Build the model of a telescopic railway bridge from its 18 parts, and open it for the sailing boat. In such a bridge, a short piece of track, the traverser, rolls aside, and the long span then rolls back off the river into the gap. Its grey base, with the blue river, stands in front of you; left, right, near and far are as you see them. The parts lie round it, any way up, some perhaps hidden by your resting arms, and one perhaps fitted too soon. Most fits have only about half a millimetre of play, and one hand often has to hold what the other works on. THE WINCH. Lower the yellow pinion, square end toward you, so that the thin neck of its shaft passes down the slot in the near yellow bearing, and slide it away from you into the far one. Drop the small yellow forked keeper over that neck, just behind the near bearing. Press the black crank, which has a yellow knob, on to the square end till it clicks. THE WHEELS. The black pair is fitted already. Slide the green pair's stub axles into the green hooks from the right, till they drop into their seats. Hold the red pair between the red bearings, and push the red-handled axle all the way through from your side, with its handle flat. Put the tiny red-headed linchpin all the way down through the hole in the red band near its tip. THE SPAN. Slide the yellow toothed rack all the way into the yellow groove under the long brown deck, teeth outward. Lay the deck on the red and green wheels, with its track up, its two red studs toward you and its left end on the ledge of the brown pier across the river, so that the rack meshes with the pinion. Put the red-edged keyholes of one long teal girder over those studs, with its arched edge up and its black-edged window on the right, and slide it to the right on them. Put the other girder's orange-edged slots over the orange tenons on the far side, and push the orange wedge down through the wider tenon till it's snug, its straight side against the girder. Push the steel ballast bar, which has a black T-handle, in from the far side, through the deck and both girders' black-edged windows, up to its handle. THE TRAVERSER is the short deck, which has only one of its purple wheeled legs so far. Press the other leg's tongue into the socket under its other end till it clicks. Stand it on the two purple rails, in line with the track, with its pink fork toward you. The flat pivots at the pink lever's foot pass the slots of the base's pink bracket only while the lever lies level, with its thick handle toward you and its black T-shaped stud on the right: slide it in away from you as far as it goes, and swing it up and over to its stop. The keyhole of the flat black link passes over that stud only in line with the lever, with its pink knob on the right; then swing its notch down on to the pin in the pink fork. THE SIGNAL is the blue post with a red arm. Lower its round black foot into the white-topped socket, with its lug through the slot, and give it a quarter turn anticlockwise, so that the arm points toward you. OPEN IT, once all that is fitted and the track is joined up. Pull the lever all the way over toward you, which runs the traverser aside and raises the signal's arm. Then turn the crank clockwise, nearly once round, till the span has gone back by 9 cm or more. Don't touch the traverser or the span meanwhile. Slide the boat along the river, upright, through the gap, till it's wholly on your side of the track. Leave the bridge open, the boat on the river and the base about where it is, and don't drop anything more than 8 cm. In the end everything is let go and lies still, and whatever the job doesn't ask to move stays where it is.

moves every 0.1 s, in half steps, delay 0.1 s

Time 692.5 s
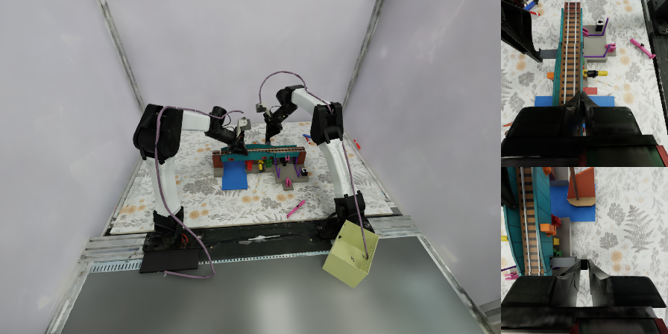C543 R521654468430571493492502600015 L500650433586550508508502400005

hold
hold
hold
R497500497
R497500495503498503490
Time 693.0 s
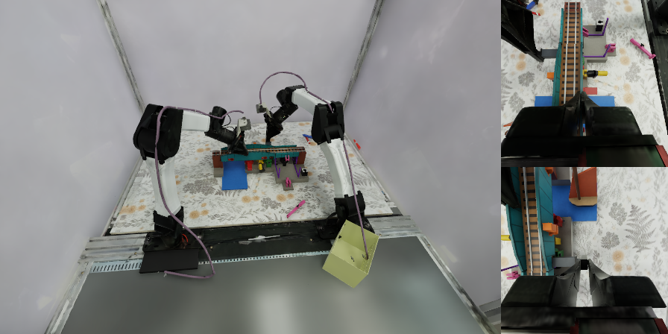C543 R521654468430571493492502600015 L500650433586550508508502400005

R498500493
R497500495
R498502496
R498502496
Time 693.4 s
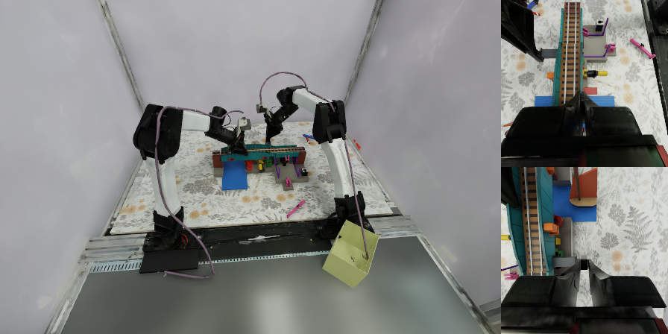C543 R521653467429571494491500600015 L500650433586550508508502400005

R498502496
R498502496
R498502496
R498502496
R498502496
R498502496
R498502496
R498502496
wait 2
R500502497
R500502497
hold
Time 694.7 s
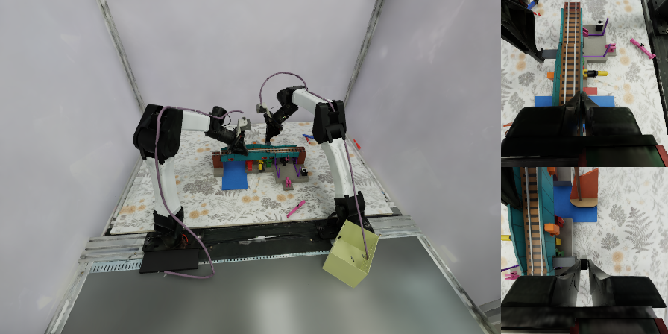C543 R520654467429570493491501600015 L500650433586550508508502400005

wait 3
R500502497497500500490 L500500500
R501502496496500499490 L497498500
R501502496
hold
hold
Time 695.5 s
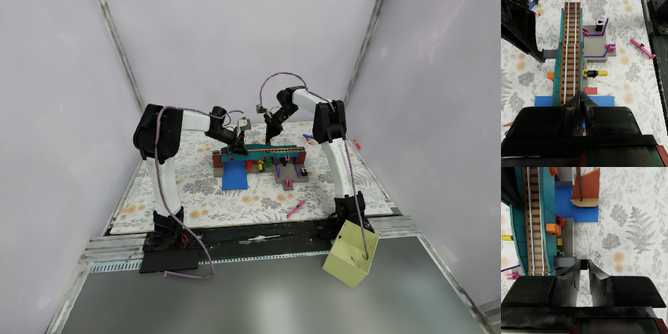C543 R521654466429570492491502600015 L500650433586550508508502400005

hold
R500500494
R501500490 L498496499
R501500490
R499500492
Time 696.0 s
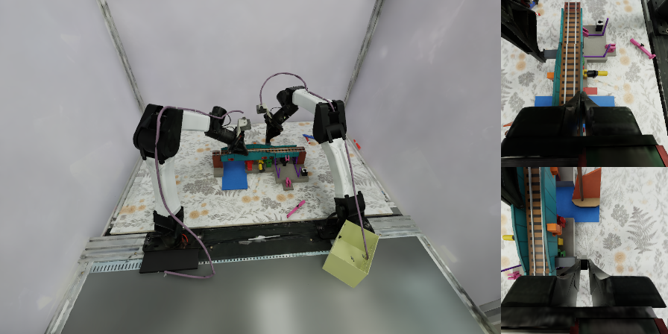C543 R521654466429570492491501600015 L500650433586550507508502400005

R499500492
R501502493
R501502493
R501502493
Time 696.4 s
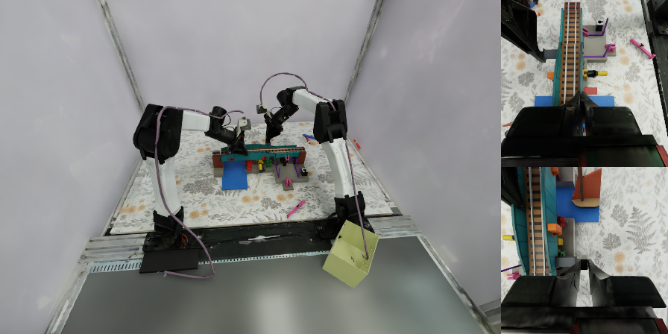C543 R521654466429570493491501600015 L500650433586550507508502400005

R501502493
R500502494
R500502494
R500502494
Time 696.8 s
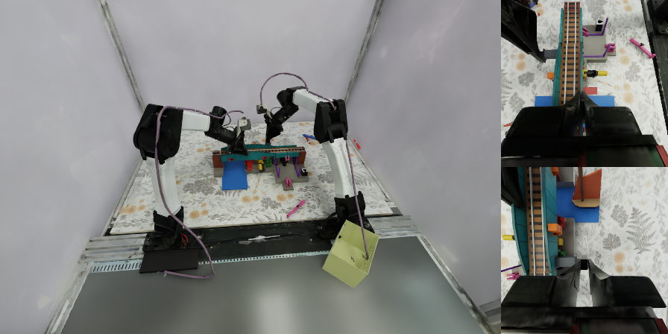C543 R520654465429570492490501600015 L500650433586550507507502400005

hold
hold
R502500494 L502498501
R502498489 L502498504
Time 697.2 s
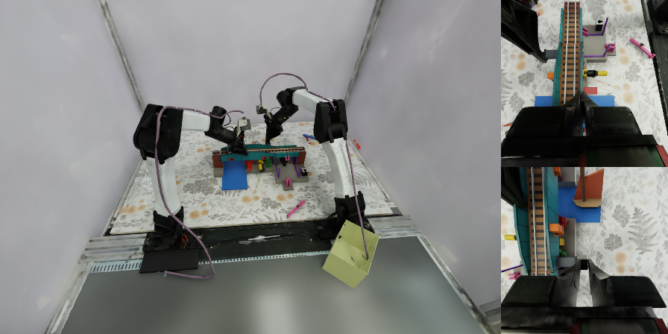C543 R520654465429570492490502600015 L500650433586550507507502400005

R502498491
R501498493
R500500497
R501498498
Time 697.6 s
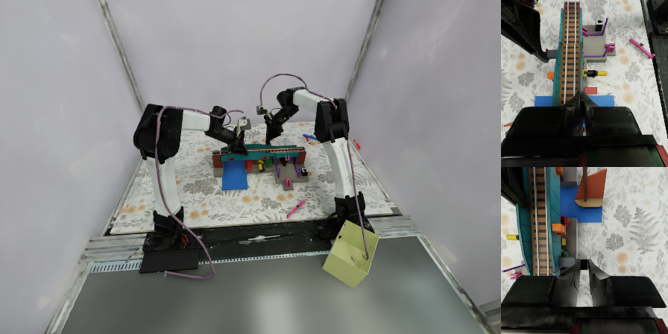C543 R521654463429570492490502600015 L500650433586550507507502400005

hold
R501498493
R502498489
R502498489
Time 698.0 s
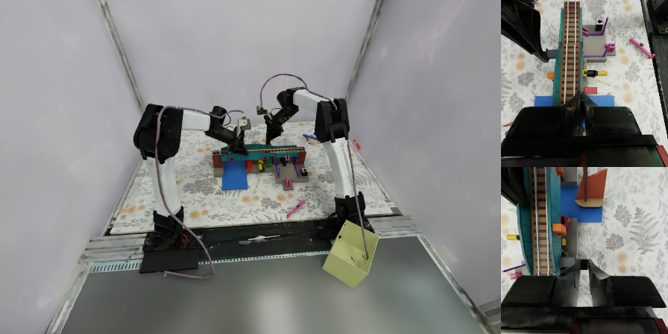C543 R521654463429570492490501600015 L500650433586550507507501400005

R501498490
R501500493
R500500494
R501498496
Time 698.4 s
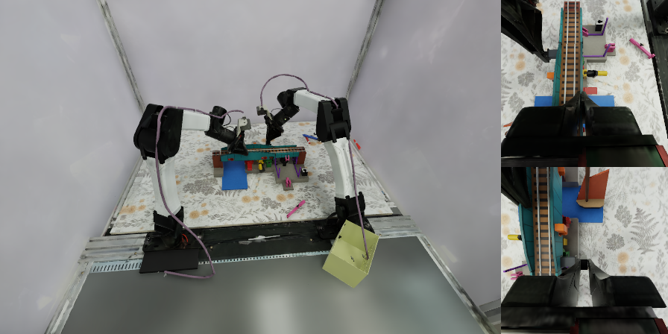C543 R521654462429570492490501600015 L500650433586550507507501400005

R501498496
R501498496
R501498496
hold
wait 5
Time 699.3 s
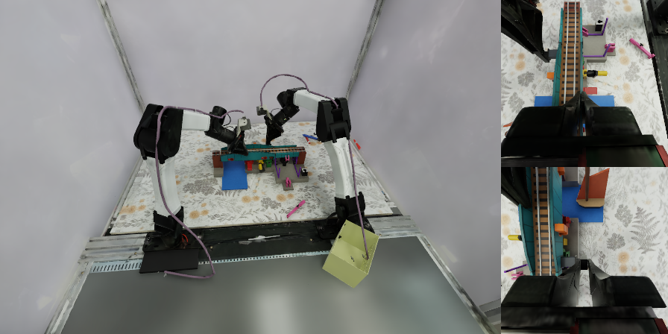C543 R521654462429570493491501600015 L500650433586550507507501400005

hold
R502500491 L500500503
R502500486 L499500504
R502500486
R499500492
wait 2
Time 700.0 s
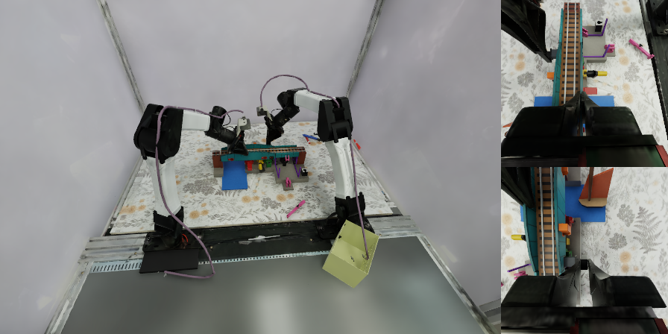C543 R521653461429570492491501600015 L500650433586550506507501400005

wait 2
R500502494 L497500503
R500502487
R500502487 L496500502
R499502492
hold
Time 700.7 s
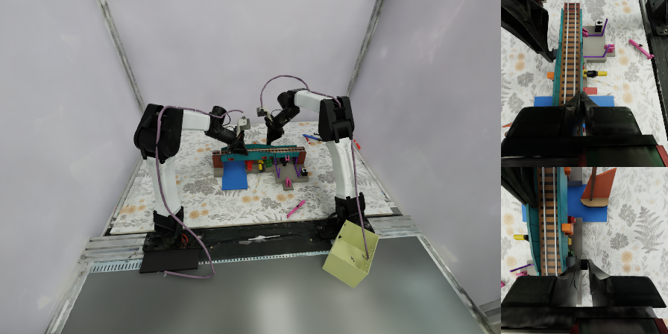C543 R521653459429570492491501600015 L500650433587550506507501400005

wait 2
R500502494
R501502490502502501490
R501502490
R500502494
